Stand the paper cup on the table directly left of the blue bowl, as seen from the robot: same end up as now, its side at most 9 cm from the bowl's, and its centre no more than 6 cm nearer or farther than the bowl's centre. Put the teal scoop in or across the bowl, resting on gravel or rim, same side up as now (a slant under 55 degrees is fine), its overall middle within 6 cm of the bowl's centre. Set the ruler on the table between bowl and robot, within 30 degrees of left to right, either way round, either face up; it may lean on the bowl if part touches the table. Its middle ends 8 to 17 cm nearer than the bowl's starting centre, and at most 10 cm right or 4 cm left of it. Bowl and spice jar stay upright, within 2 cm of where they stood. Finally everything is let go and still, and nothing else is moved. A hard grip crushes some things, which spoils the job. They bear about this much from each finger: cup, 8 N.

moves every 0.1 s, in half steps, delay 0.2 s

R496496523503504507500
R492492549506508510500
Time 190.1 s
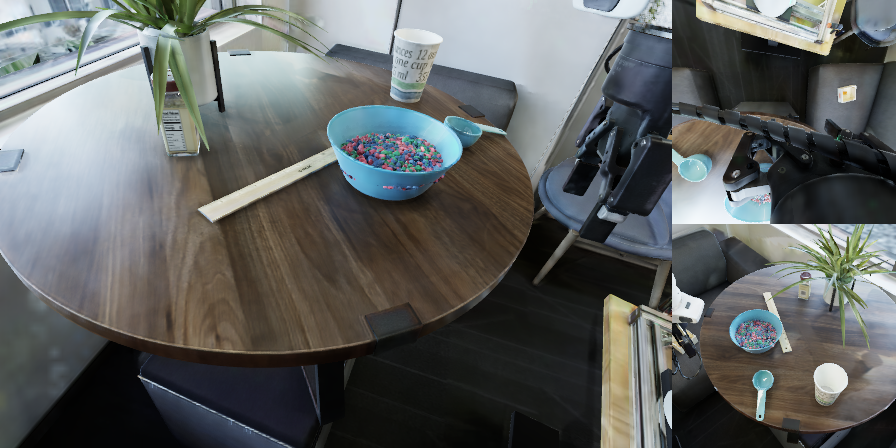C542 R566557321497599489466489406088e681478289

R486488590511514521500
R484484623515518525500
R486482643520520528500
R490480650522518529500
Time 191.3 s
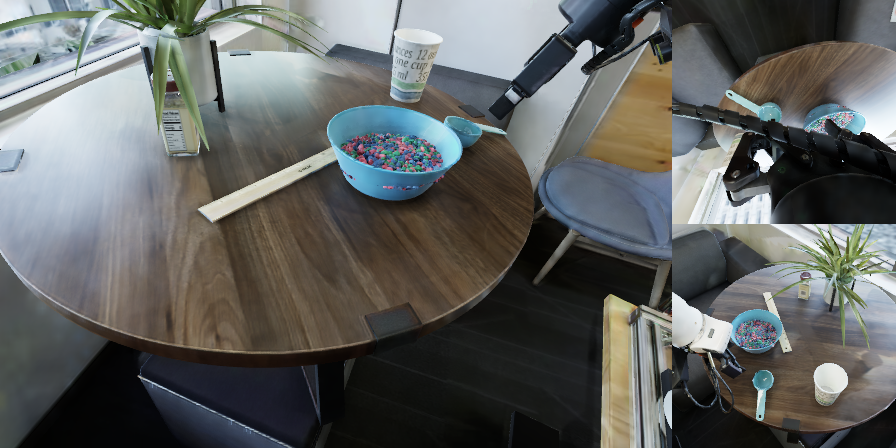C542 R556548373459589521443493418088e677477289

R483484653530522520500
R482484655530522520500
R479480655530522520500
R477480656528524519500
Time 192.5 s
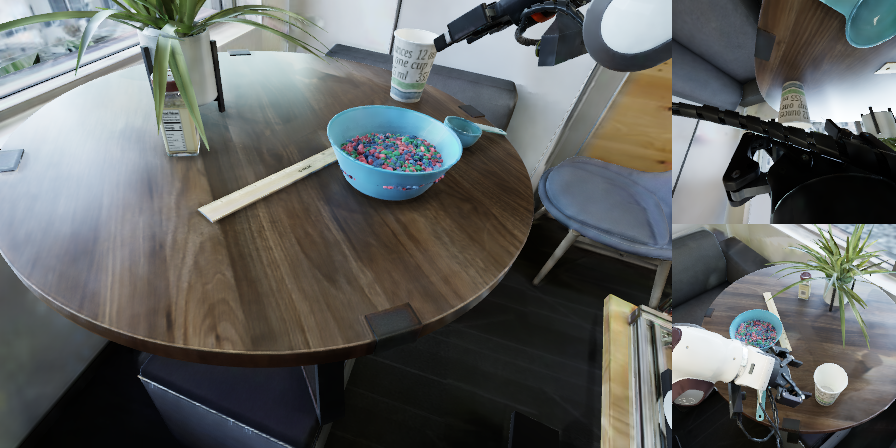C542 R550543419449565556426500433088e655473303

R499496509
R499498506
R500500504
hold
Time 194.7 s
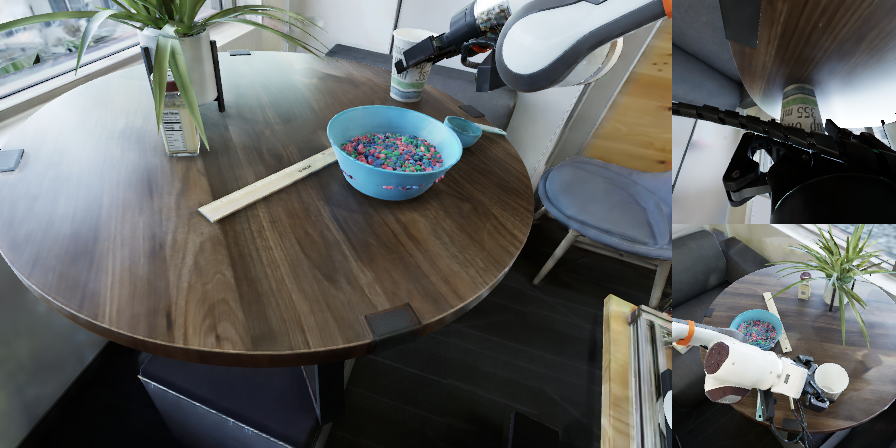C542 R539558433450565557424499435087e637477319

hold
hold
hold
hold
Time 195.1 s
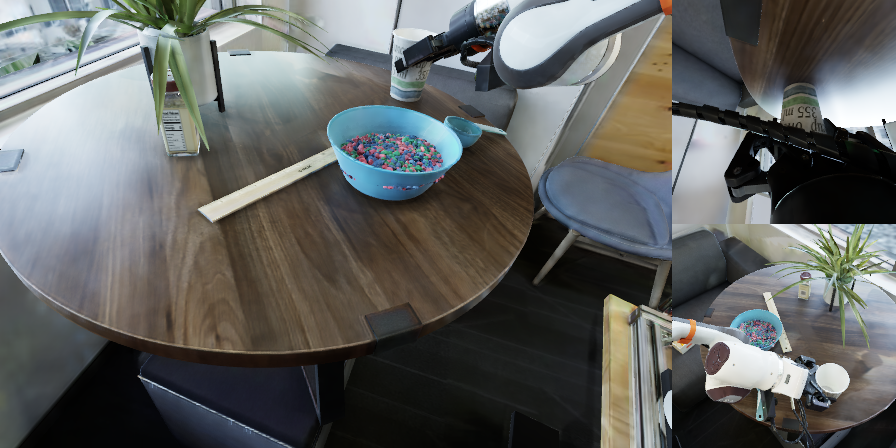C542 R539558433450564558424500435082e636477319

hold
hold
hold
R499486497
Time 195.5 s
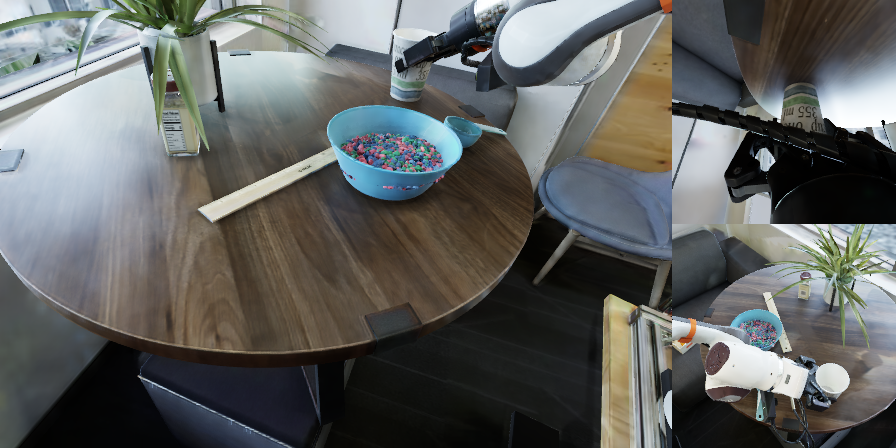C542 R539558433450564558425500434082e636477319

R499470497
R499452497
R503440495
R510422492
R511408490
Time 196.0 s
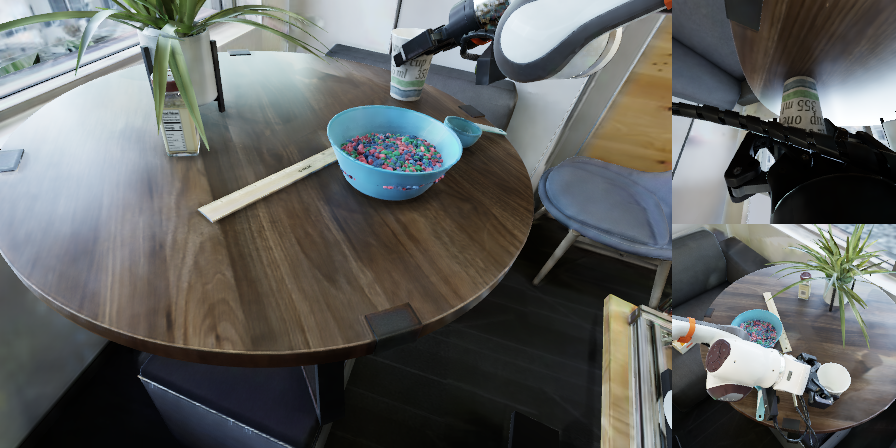C542 R537553434449564558426501433082e638477318

R512430488
R512458488
R513486489
R511502493
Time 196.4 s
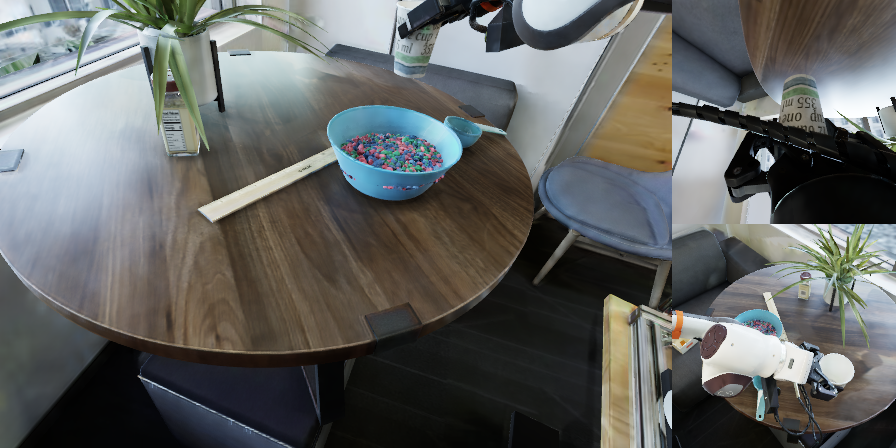C542 R538541434449563558426501433082e641475316

R510506492
R509502493
R507500492
R505498491
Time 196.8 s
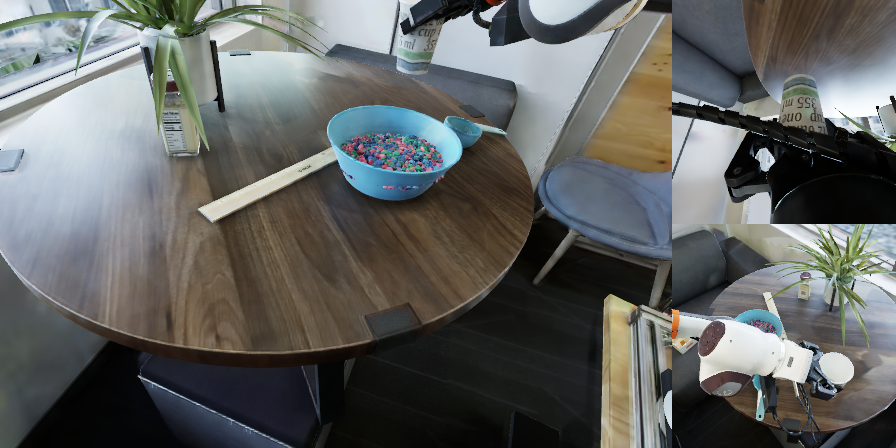C542 R538542434450564558425501434082e642475315

R504498493
R504500493
R502500497
hold
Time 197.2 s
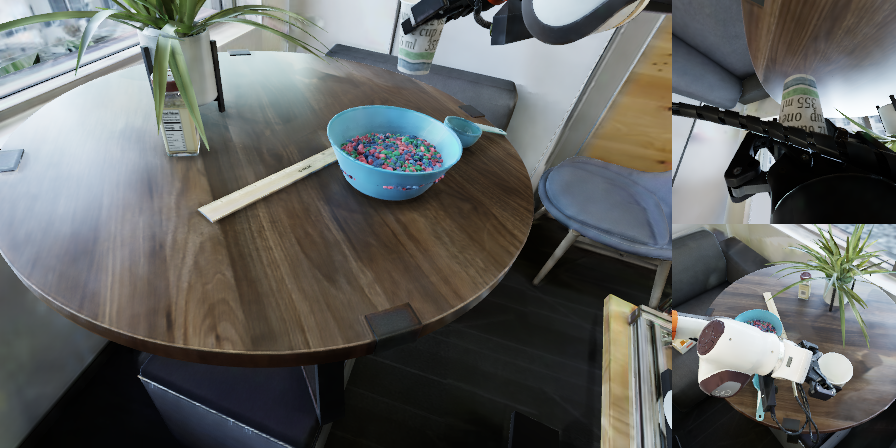C542 R539542433450565557425500434082e643475315

hold
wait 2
R490490478502496501500
R482480456502492501500
R471470424500488500500
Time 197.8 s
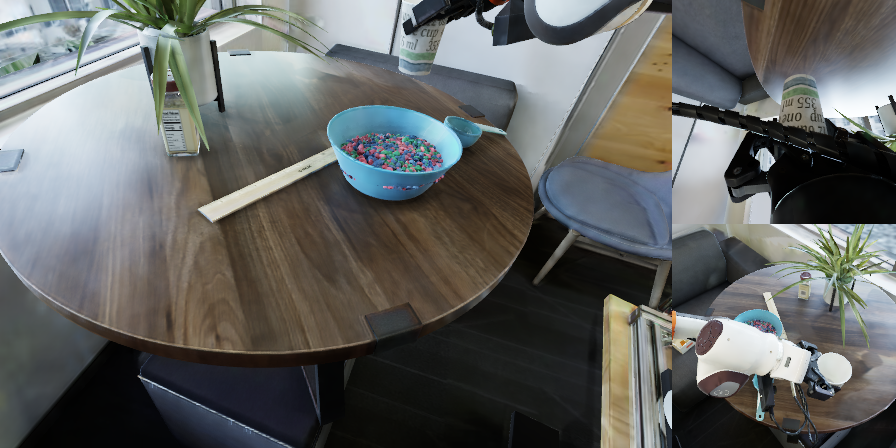C542 R539542433450565557425500434082e644475314

R464462401500486500500
R461462386500484500500
R462466380500484500500
R463474378500484500500
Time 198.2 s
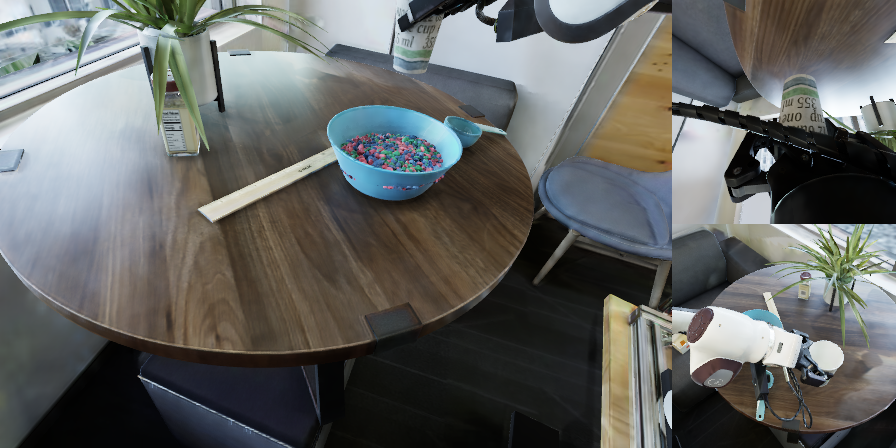C542 R533537421446564554430500429082e647474310

R465480379500484500500
R462486380500486500500
R461490381500486500500
R461492381500486500500
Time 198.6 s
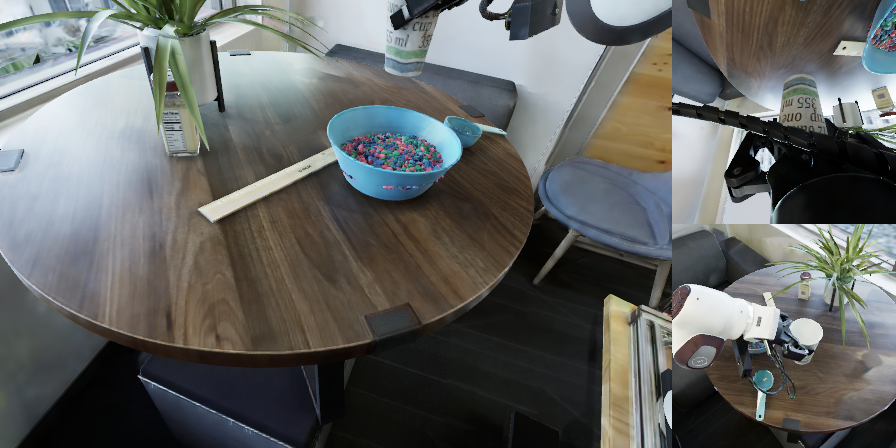C542 R526533402441564549436500423082e652473303

R462494384500484500500
R462494384500484500500
R461492386500486500500
R459492385500486500500
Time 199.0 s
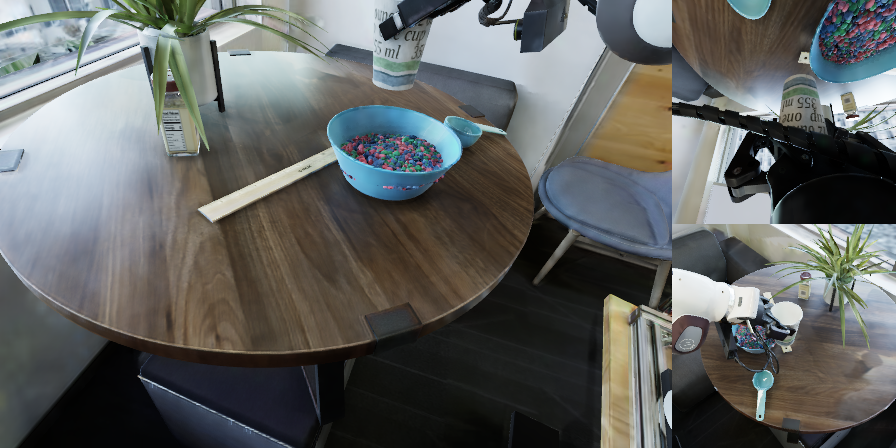C542 R520532384437564544443500418082e655473298

R459492385500486500500
R459492385500486500500
R458490387500486500500
R457490385500486500500
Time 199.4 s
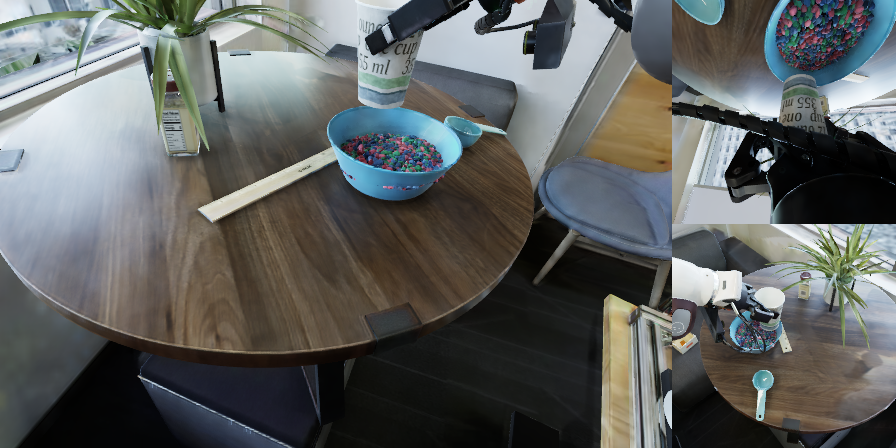C542 R513531366434565538450500413082e657473295

R457490385500484500500
R456492387500484500500
R453494388500484500500
R452504390500484500500
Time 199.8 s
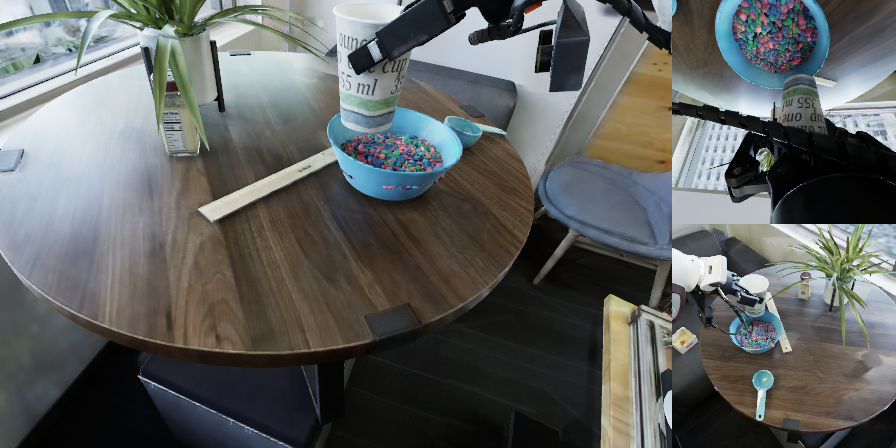C542 R507531348431565532458500409082e658473292

R449514390500484500500
R453540404499484502500
R452566417499484502500
R456590441498484503500
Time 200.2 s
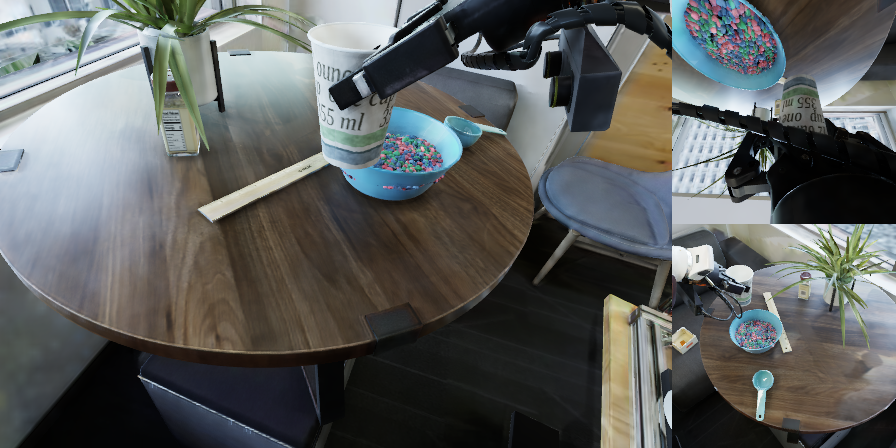C542 R502533331429565526466501406082e657473291

R459604459497484505500
R466594482499490506500
R471578494498494508500
R475550499498498508500
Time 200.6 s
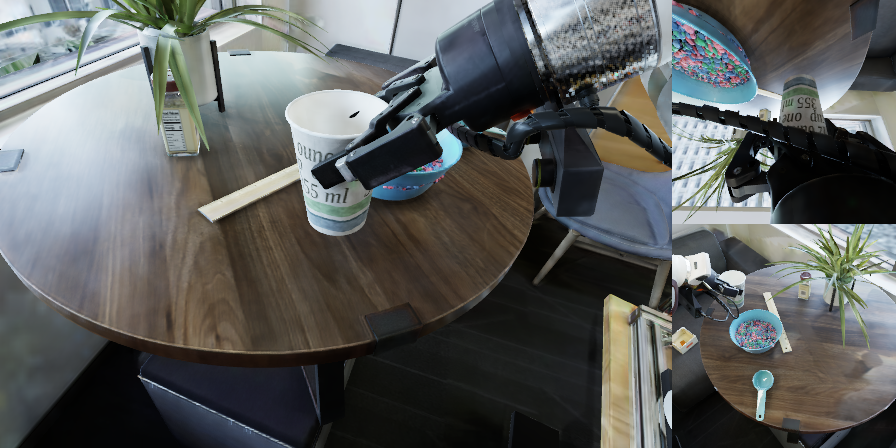C542 R499549322429567522473503404082e650473291

R477530500495498509500
R478516498495498509500
R480512498495498509500
R481504496497498510500
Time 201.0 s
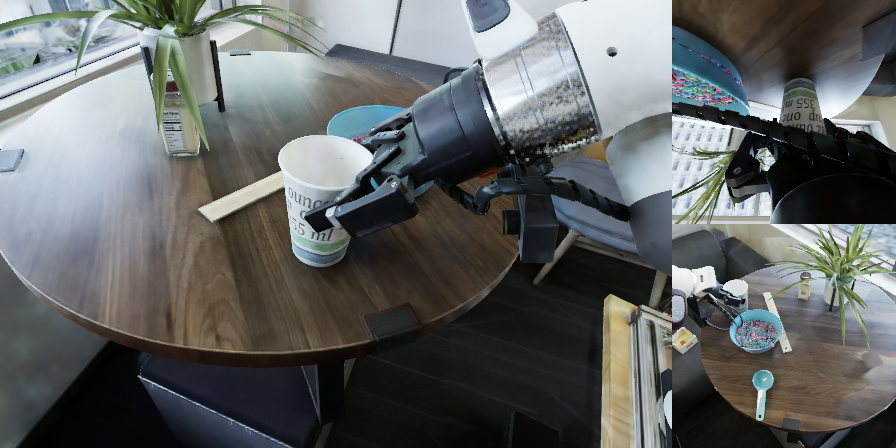C542 R499557322429567521474503404082e645474292

R481498496497498510500
R481492496495498509506
R482488499495498509506
R482486499495498509505
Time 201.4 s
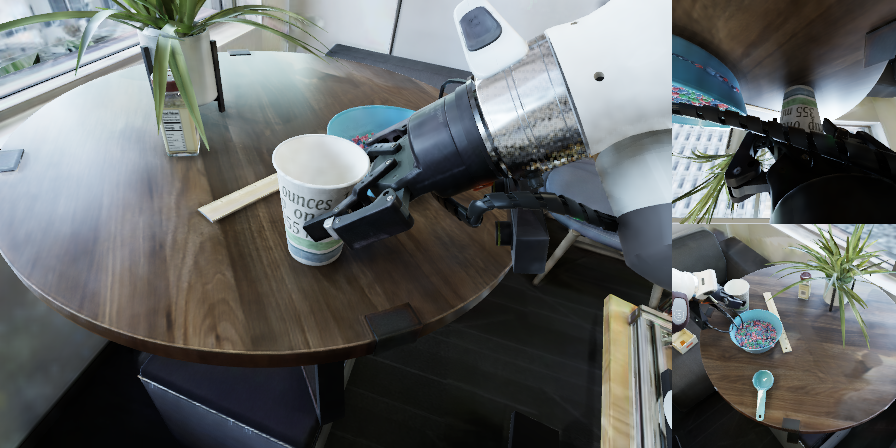C542 R499558322429567522474503404083e644474291

R482486499495498509500
R484490500496498507500
R487492502
R490494501
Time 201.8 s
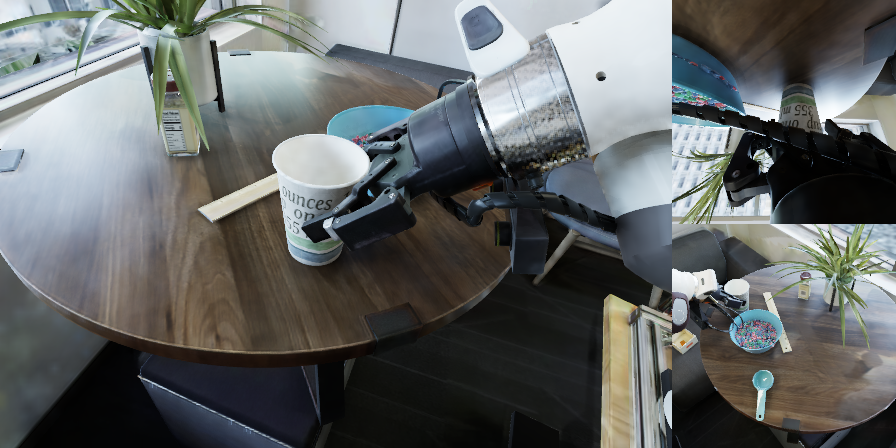C542 R498557322427565520474501403088e643474292

R491496499
R496496500
hold
hold
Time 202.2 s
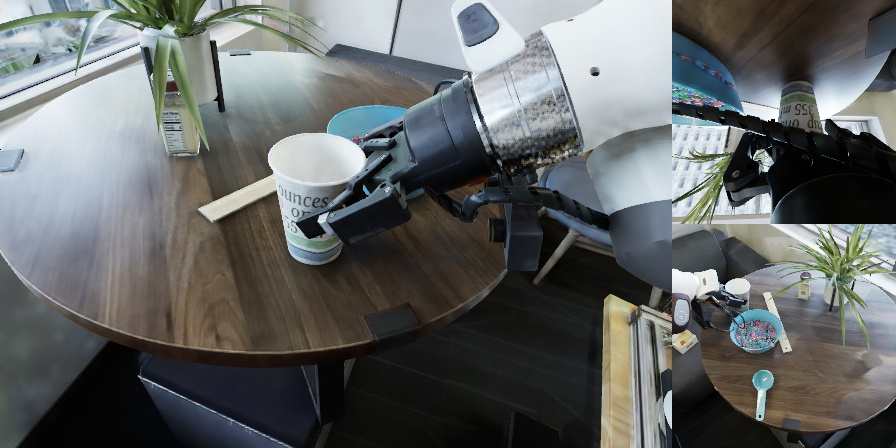C542 R496557322426564519474500403088e643474293

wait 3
R520486493
R537470489
R560454485
R580444483
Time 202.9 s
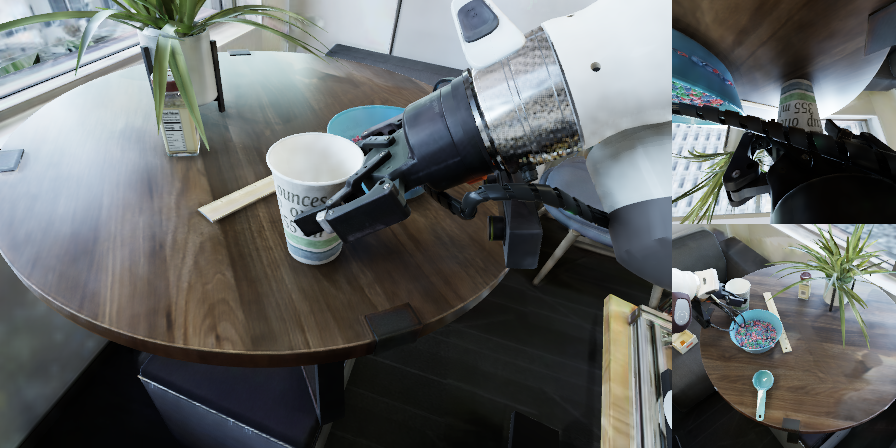C542 R496555321425564518475499403088e645474293

R596438488503502495500
R606436494502500492500
R613444518499494486500
R614454540498488480500
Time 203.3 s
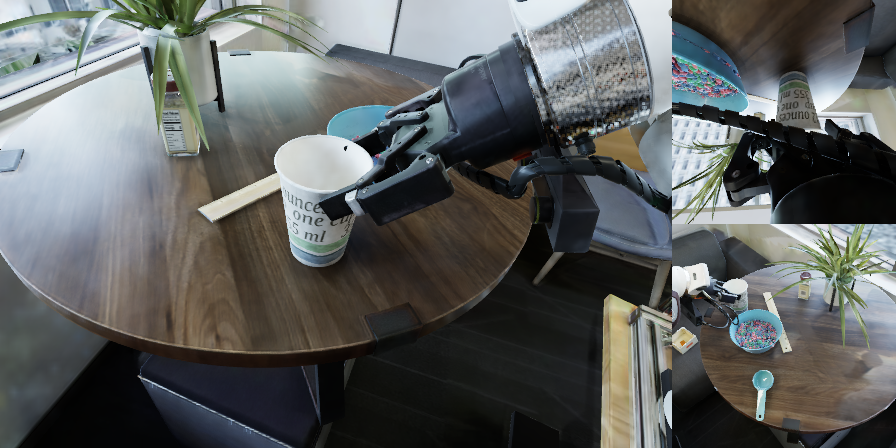C542 R504546319425563518476499403088e656473294

R615464569494478471460
R615472588491470464460
R612476597490464459462
R606476599491460457472
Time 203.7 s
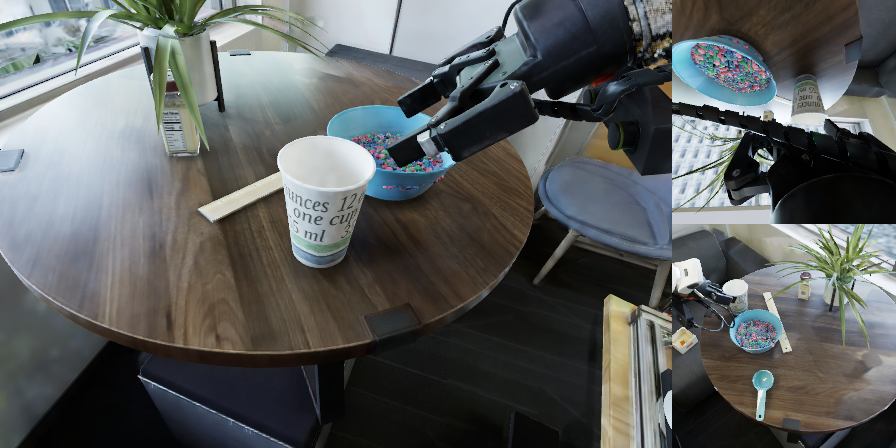C542 R518538331432571515481502402076e672475300

R600486595491458457482
R593496593493456456492
R587524589495456457500
R581544590495456457500
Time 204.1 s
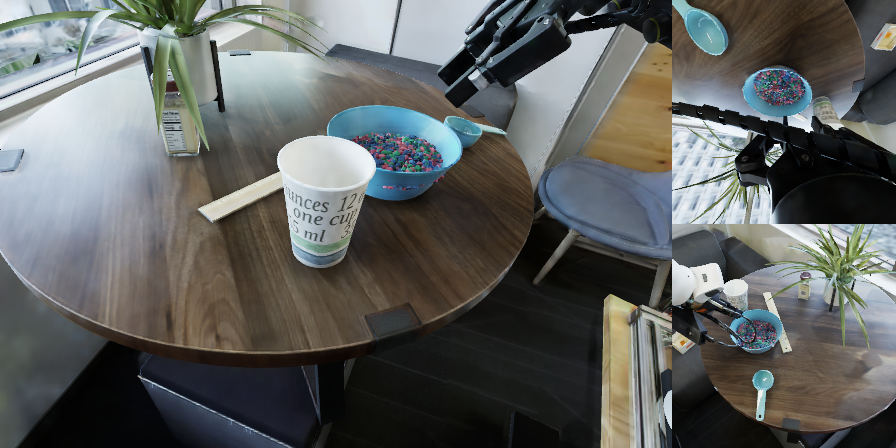C542 R535535350447585504498503400047e681477309

R574564591498456457500
R567574594501458456500
R565576597504458458500
R567576603507458457500
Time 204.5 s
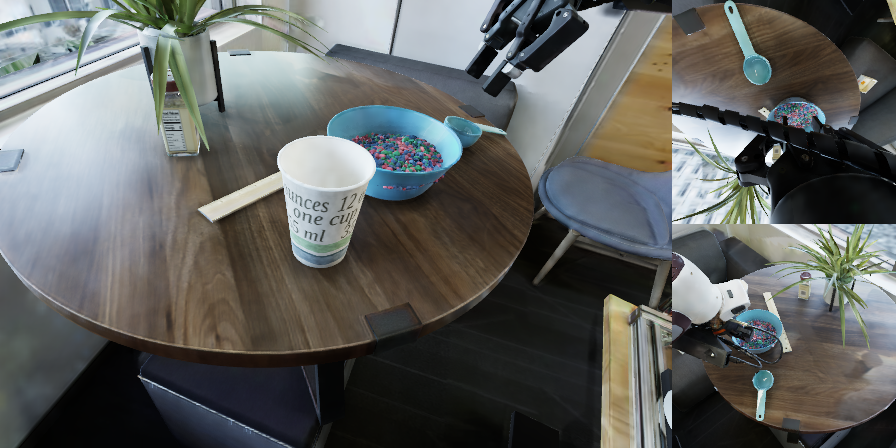C542 R549541366465594496517502401048e678477313

R571574608510458457500
R574570610512460456500
R565560597512464461500
R555552584510468464500
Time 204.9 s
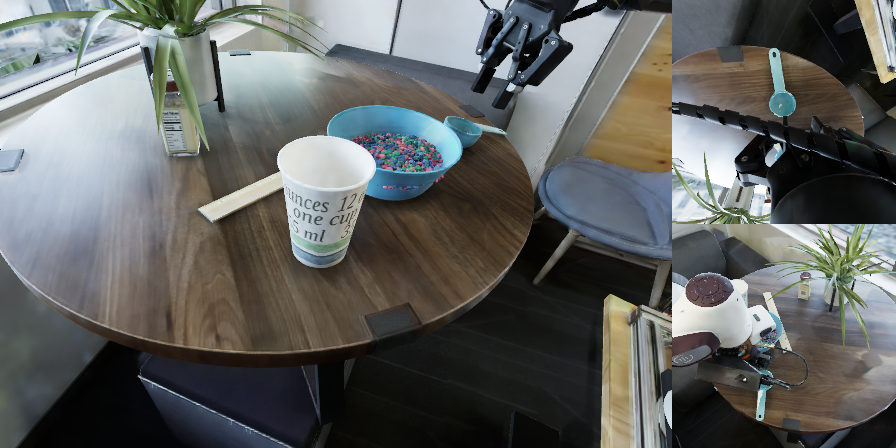C542 R561552383485599497535502406048e668475315

R535532551505476475500
R518516525502484485500
R508506507499490490500
R505500499497492493500
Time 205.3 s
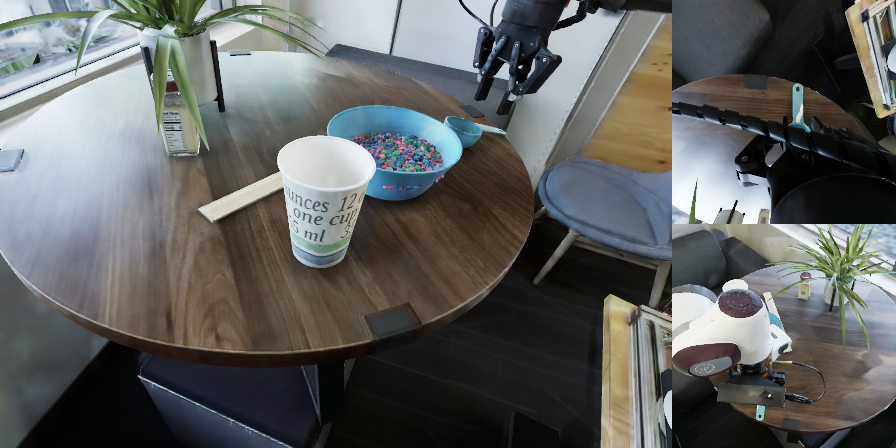C542 R567559394497600501544502410048e660474316

R506500494496492495500
R506500494496494495500
R503502495498496496500
R500502496
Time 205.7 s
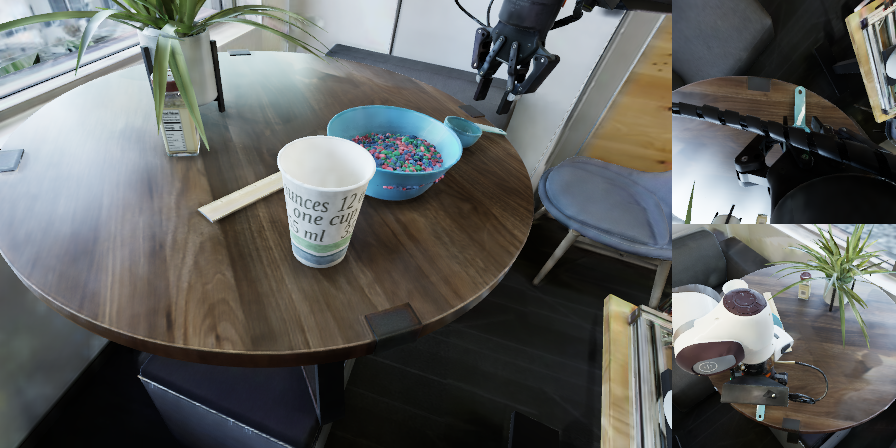C542 R568559394499600501546501411048e658474316

hold
hold
hold
hold
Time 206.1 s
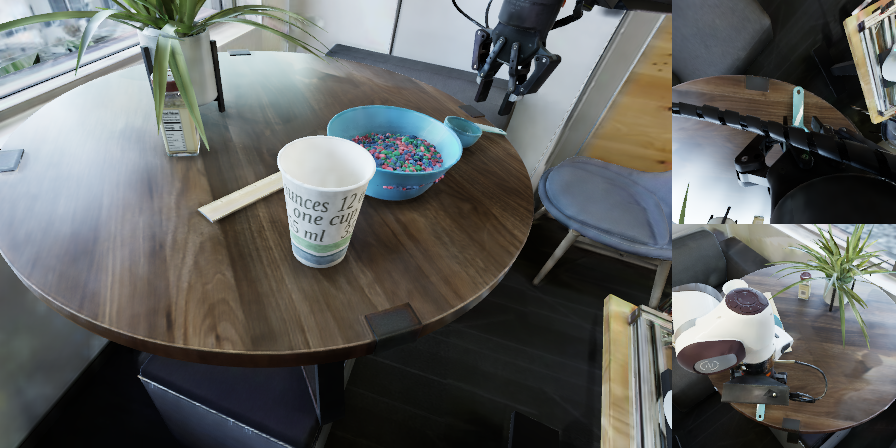C542 R568559394500600500547500412048e658474316

hold
R499526497
R498552496
R496566495
R492570498
R489552498
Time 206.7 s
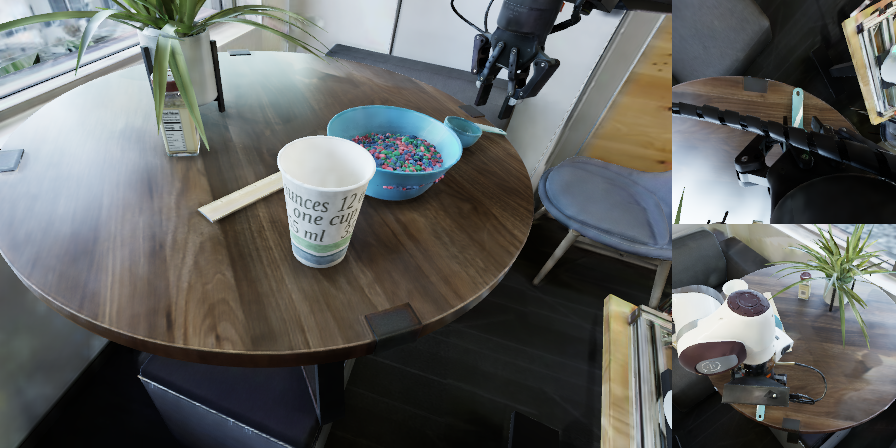C542 R569564393503600500547499412048e656474316

R489532498500500507500
R489518498499500509460
R488510497499500509460
R489510496499500509460
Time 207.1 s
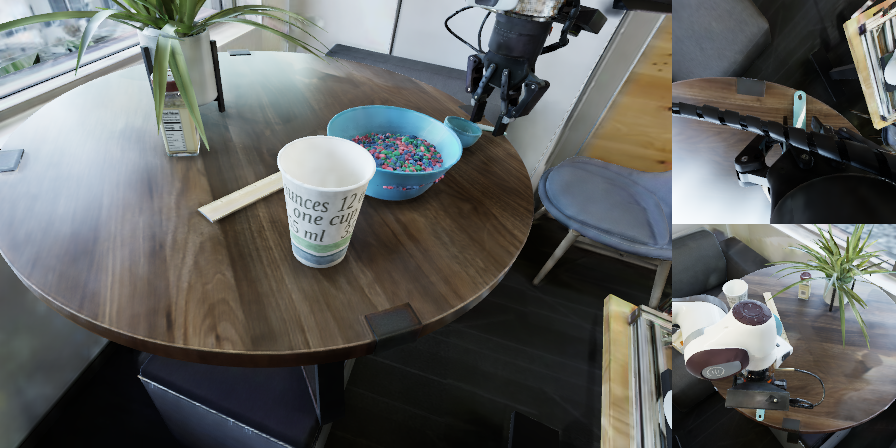C542 R569568394504600500548498412046e654474316

R487510495499502509464
R490508494498502508473
R493508491499502506474
R498508492497500505474
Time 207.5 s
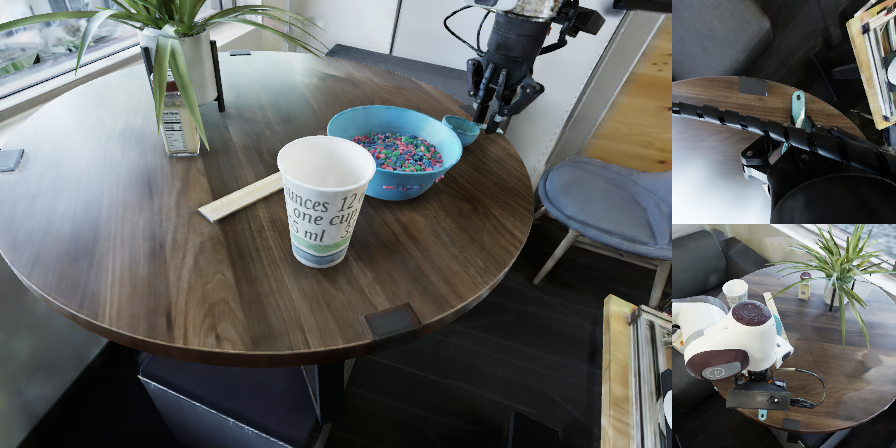C542 R568568394502600501548500412026e654474316

R501508491
R501508491
R501508491
R501508491
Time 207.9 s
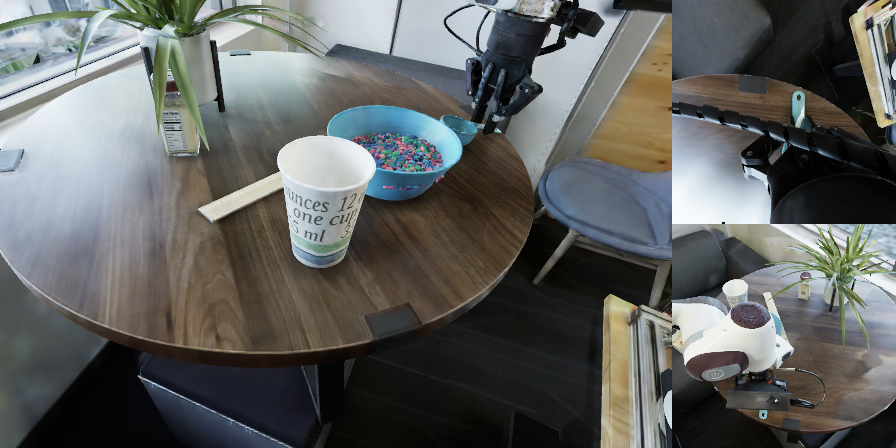C542 R567568394500600501548500412026e655474316

R501488491
R502468492
R502434492
R502400492
R505408491
R507430492
R511460493
R512478491500502493490
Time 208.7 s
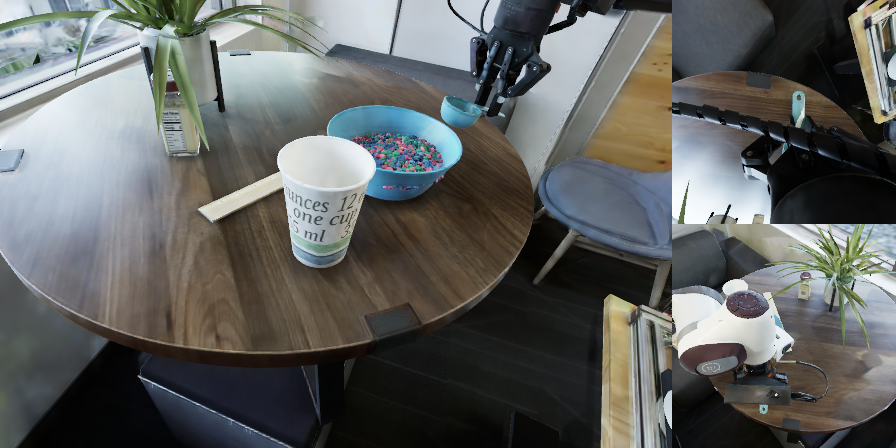C542 R566558394497600500548502412026e658474316

R511484493500502493490
R511484493500502493490
R511484497501502494490
R509486501500504496490
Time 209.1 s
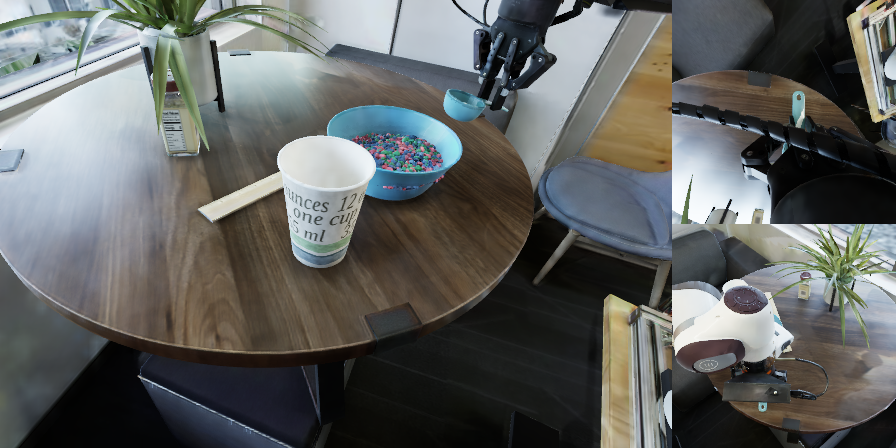C542 R566557393498600499549500413026e658474316

R509492505
R507498504
R502502504
hold
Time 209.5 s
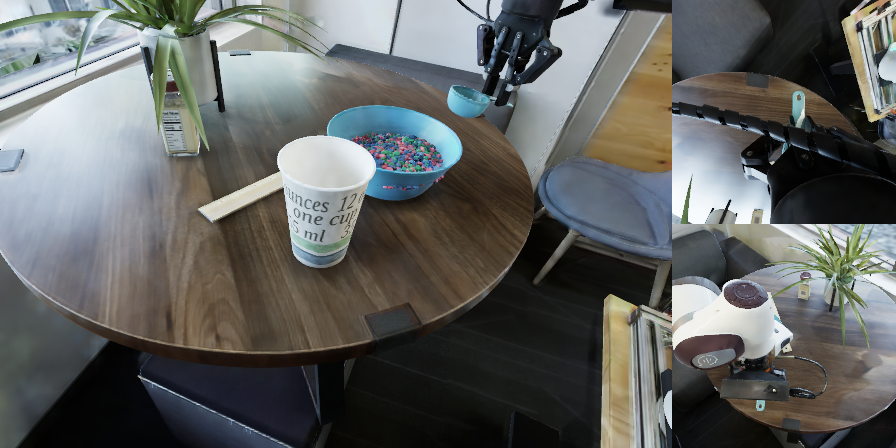C542 R567555393500600499548499412026e658474316

hold
hold
hold
hold
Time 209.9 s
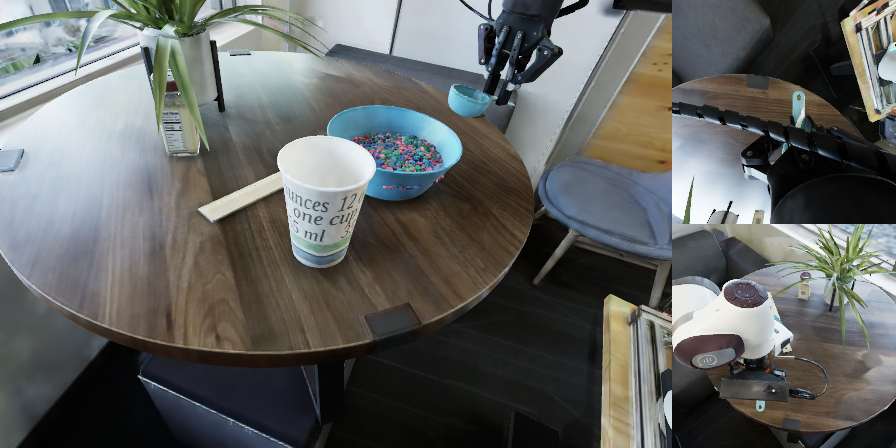C542 R567555393500600500547500412026e658474316

R484488488
R469474477
R439456454
R415444435
R398452425
R389464420
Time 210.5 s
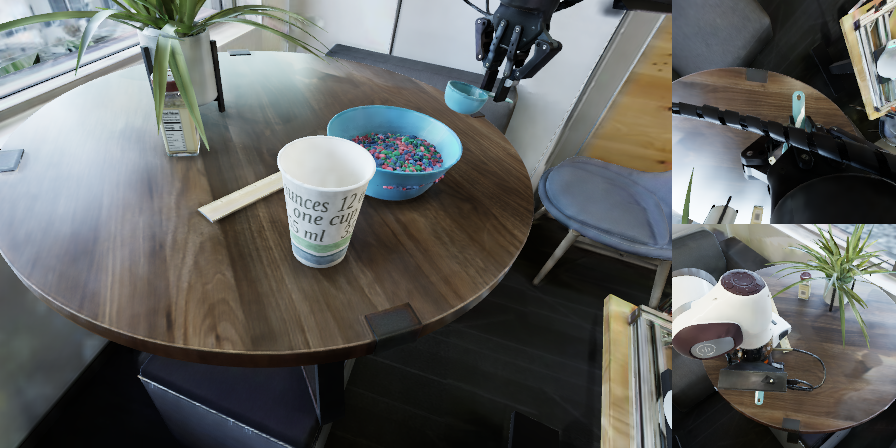C542 R562550388500600501547501412026e657474315

R388484422
R387496423
R391506425
R393508429
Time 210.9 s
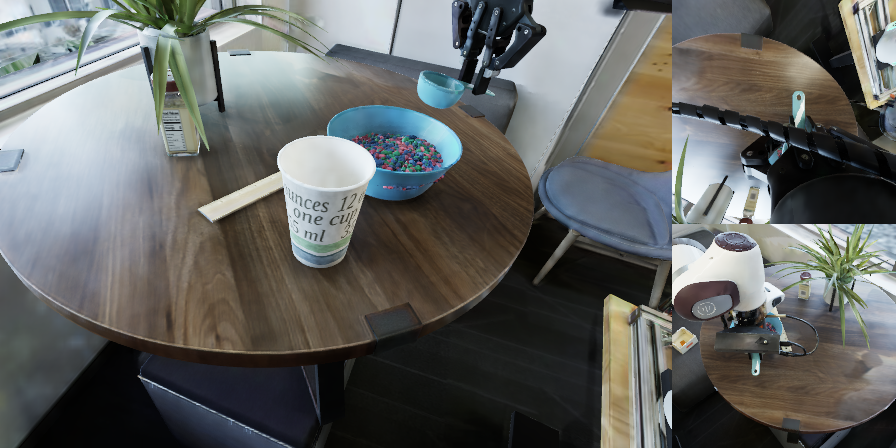C542 R547546376500600501548501412026e650474313

R398508432
R399506435
R417518448
R434532463
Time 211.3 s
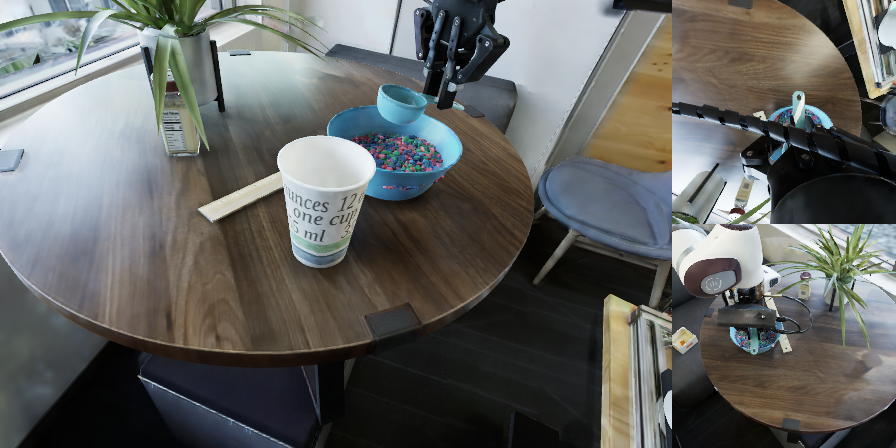C542 R533548365501600501548501412026e641475311

R457544479
R469550493
R473546498499502506490
R479540499498502508490
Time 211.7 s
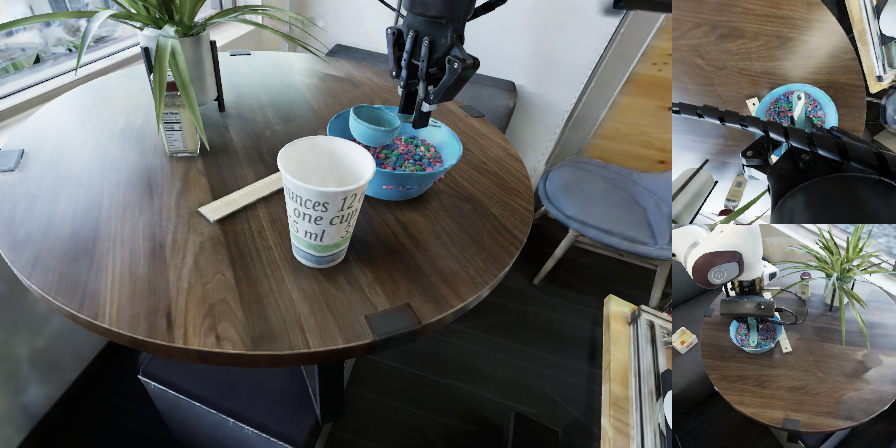C542 R528553360503600501548499412026e635476309

R483528497496502507490
R484518495496502507490
R483510497495502509514
R483508497497500510514
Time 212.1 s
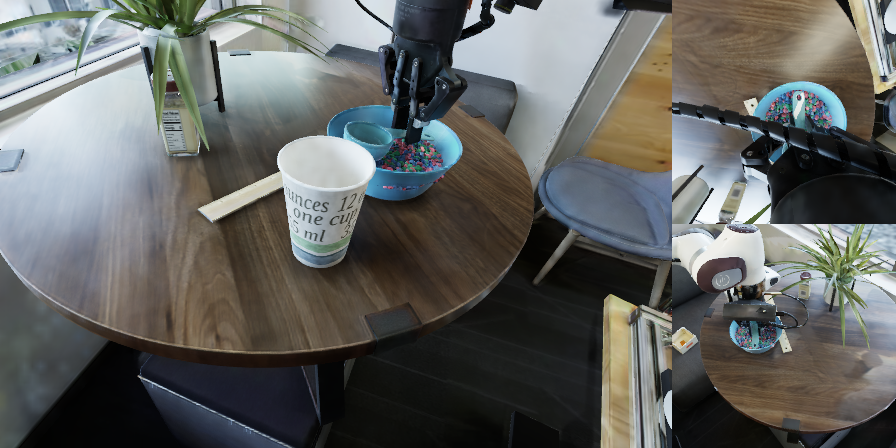C542 R527557360504600502548499412026e633476309

R483508497497500510514
R485508498498500508508
R489506498497500505500
R494504499
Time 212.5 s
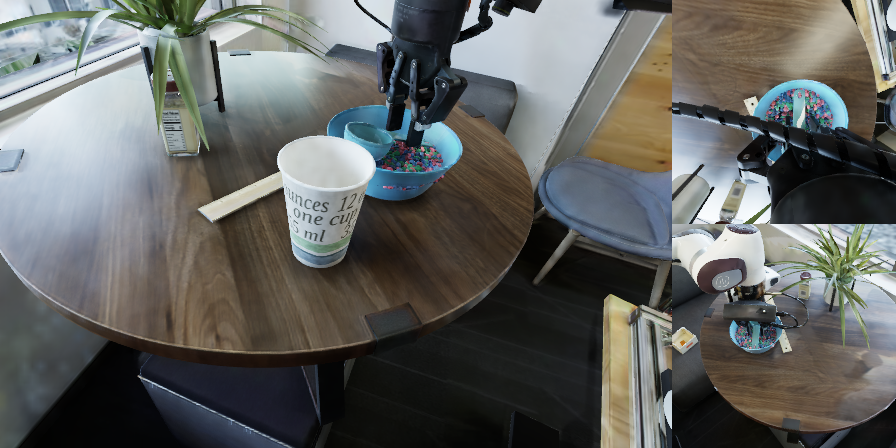C542 R526557360502600501548500412040e633476309

R497502501
hold
hold
hold
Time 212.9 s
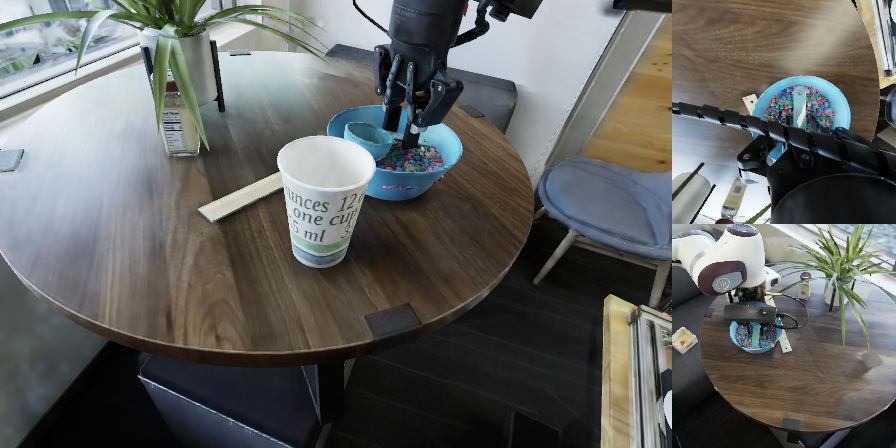C542 R525558359501600500547500412040e633476309

hold
hold
hold
hold
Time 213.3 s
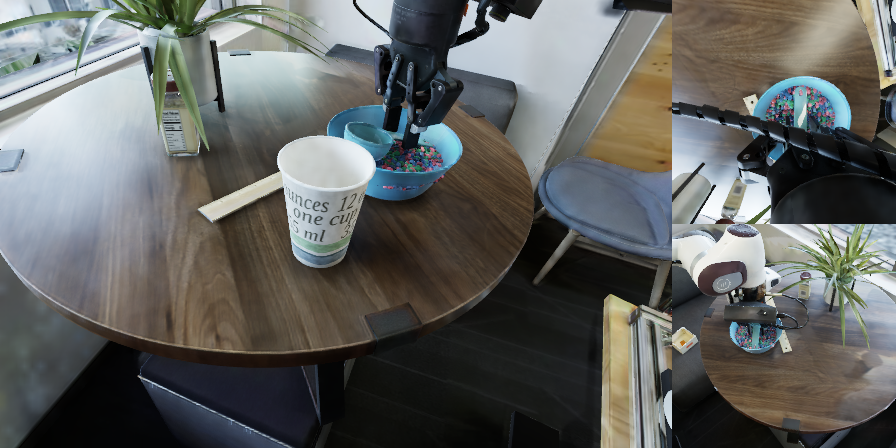C542 R525558360500600500547500412040e633476309

hold
R500478500
R500456500
R488430497
R479408492498496499500
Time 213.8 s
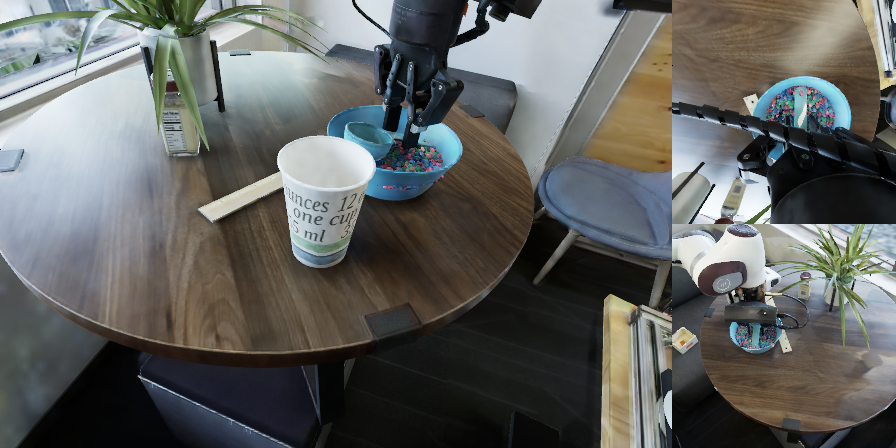C542 R524557360500600500548501412040e633476309

R449402484499490497512
R421406476500486496512
R397416473501482494510
R383424474502482492500
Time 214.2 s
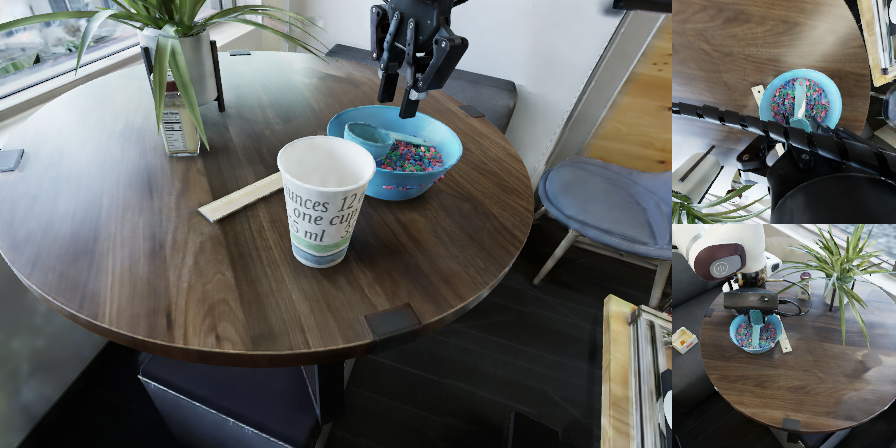C542 R517541358496600499552501415051e627478308

R381474480503478490500
R383520488504476489500
R400574496504476489500
R415608498503478490500
